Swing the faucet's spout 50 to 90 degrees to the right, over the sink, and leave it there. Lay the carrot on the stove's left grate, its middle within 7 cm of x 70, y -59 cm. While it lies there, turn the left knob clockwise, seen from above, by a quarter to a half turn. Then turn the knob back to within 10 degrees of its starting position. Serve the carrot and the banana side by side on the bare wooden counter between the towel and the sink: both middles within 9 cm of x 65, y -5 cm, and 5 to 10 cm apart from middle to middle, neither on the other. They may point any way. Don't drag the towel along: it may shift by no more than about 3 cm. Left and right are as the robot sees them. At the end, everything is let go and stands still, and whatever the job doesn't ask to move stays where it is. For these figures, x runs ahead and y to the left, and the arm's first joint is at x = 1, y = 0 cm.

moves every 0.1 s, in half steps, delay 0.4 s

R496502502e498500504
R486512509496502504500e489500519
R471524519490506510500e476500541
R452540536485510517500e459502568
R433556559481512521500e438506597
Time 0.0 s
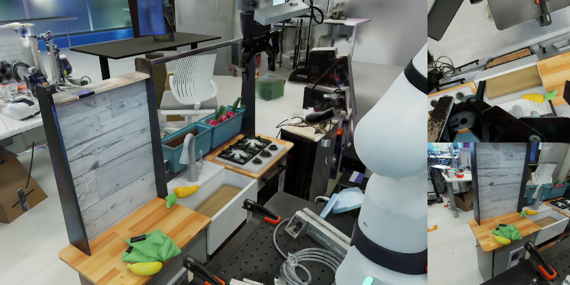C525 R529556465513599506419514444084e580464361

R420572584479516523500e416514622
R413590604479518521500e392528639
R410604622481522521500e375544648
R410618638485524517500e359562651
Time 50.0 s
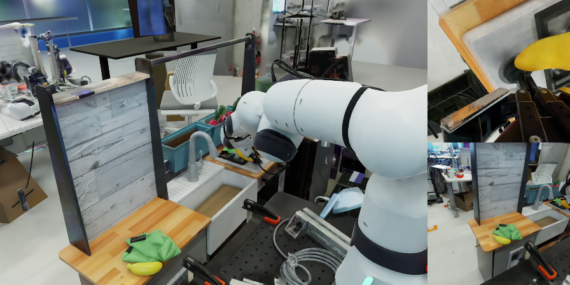C525 R547670568516589543448470580002e542570433

R500506498500510508499e506500502
R500506498500506506499
R500506498500504506499
R500506498
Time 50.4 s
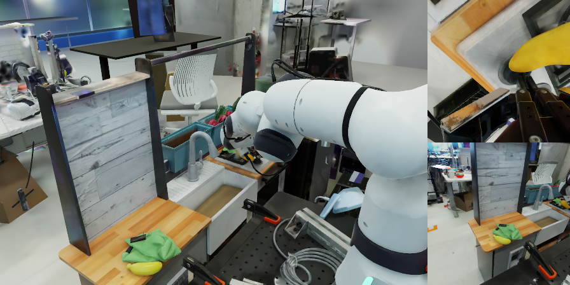C525 R547670568517589543463465586002e542570433

R500506498
R500506498
R500506498
R500506498
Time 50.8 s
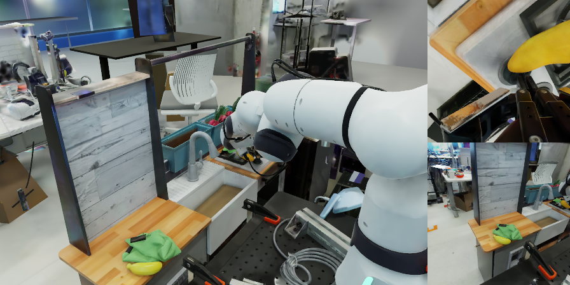C525 R547670568517589543464465586002e542570433

R500506498
R500502498
R500500498
R500496498498502504514
R500494498
R498486496498502504505e494466508
R498480494e488456509
R498476494
R500472492494502504506
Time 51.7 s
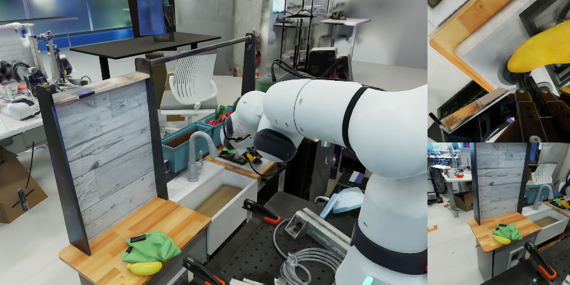C525 R547670568517589543465464586008e542569433

R500474492496502504507
R499482488496502502506
R501490484494500502500
R501496482494500500500
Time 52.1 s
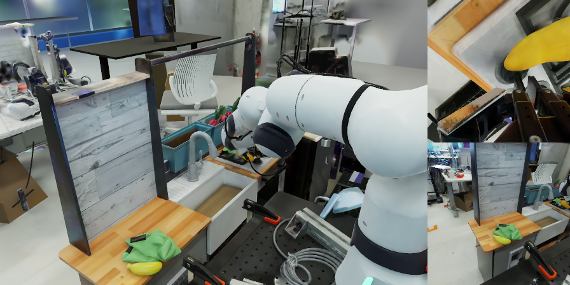C525 R547668569516588545465463586010e543568434

R501498480492500500500
R501496482492500500500
R503496482494500500500
R507500482494500498500
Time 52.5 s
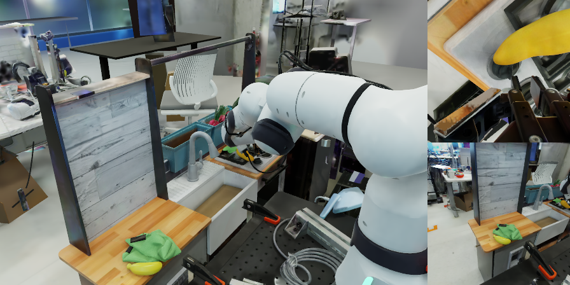C525 R547666570515588545466462586016e543566434

R509504484494500498500
R509506488
R508504492
R506502498
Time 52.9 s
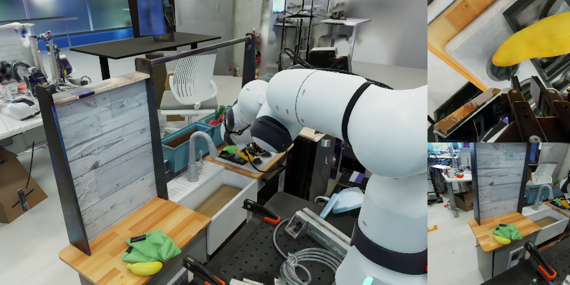C525 R546665570514588544465462586016e542565434

R502500500
hold
hold
hold
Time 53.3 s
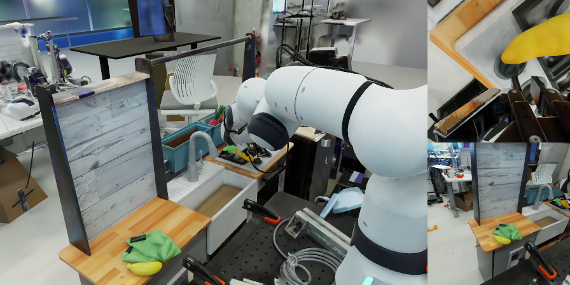C525 R547666568515589543465464587016e540563434

hold
hold
hold
hold
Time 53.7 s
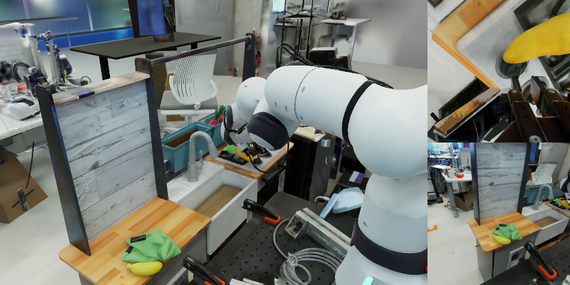C525 R547666568515589542465465587016e540563434

hold
hold
hold
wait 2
R502508504e506518498
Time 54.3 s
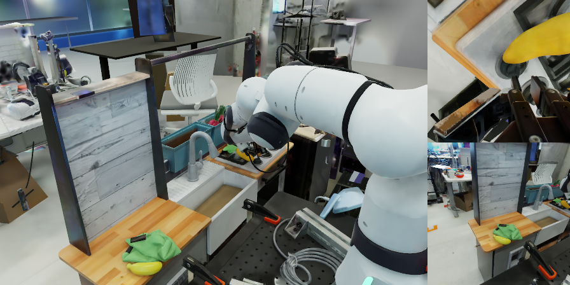C525 R547666568515589542466465587016e541563434

R502522504e510542494
R500532504e514554491
R496532502e510550492
R492530498504498496500
R492522498504498496500
R494512500
R498504504
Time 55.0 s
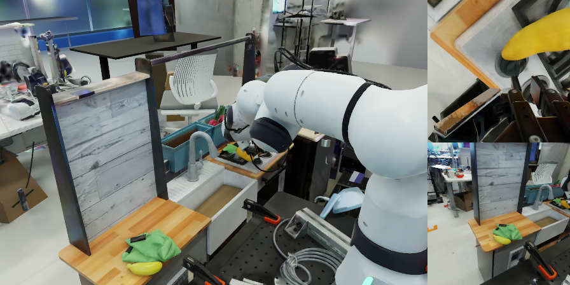C525 R548667568514590541467465588016e541565433

R500502504
R500504502
R500506502
R500504502
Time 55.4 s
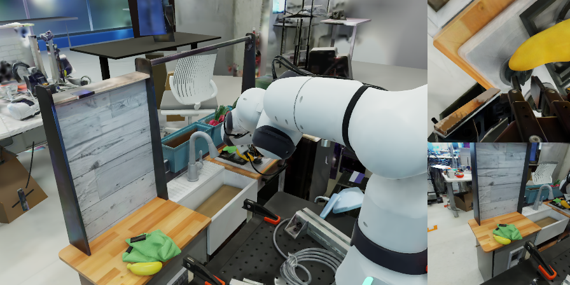C525 R547669568514590542466465587016e542568433

hold
hold
R502496504
R500496502
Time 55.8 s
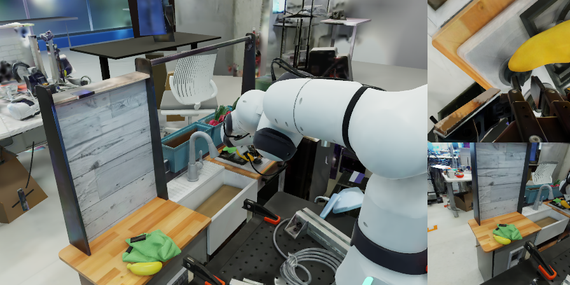C525 R547670568515590542465465587016e542569433

hold
hold
hold
hold
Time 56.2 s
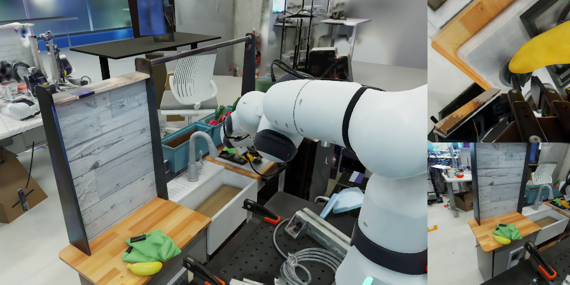C525 R547670568515589542466464587016e542570433

hold
R502500498500500500490
R502500498500500500490
R502502498498500500493
hold
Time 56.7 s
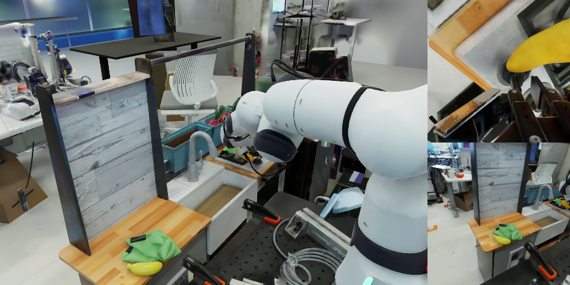C525 R547670568515589543465464587016e542570433

hold
hold
hold
hold
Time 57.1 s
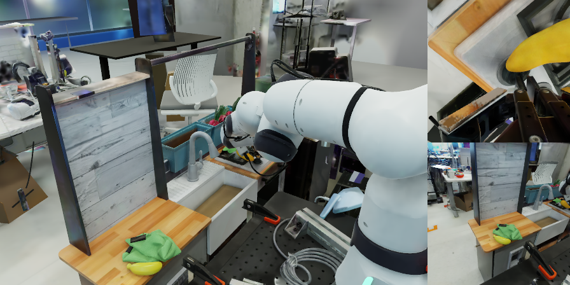C525 R547670568515589543465464587006e542570433

hold
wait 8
R496496502
R496498502e500498500
R496500502e502500502
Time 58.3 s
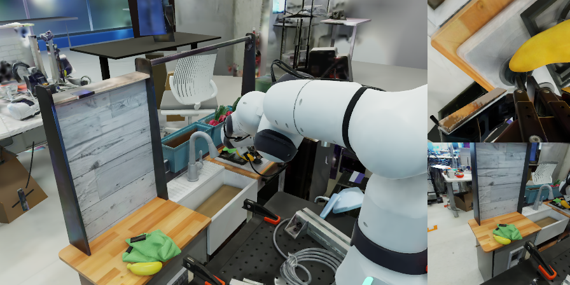C525 R547670568515589542465465587006e542570433

R496502502e504500502
R496502502e504500502
hold
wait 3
R498500500502502500490
